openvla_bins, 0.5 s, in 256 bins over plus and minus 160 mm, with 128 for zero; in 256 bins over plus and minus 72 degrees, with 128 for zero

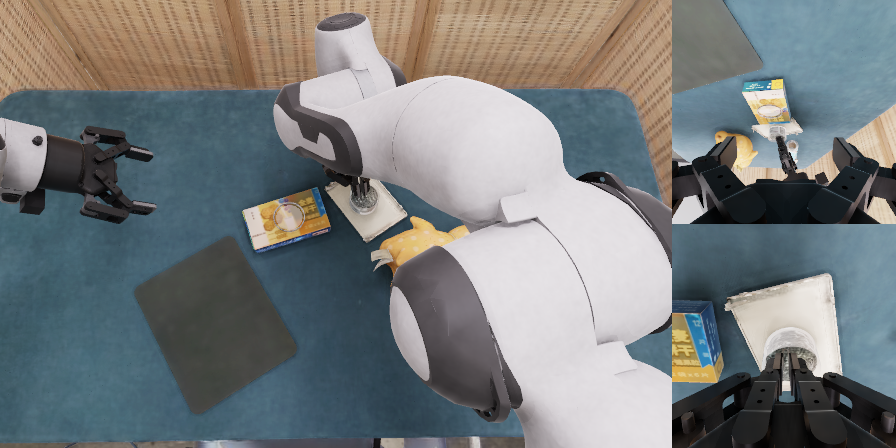R 46 -71 906, 12 63 76, 93 -33 13, 7. L -297 -67 757, 69 13 71, -19 -92 35, 85. Camera 874, 1 -36 -93

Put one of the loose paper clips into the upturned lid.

83 130 83 128 129 132 19 128 128 128 128 128 128 255
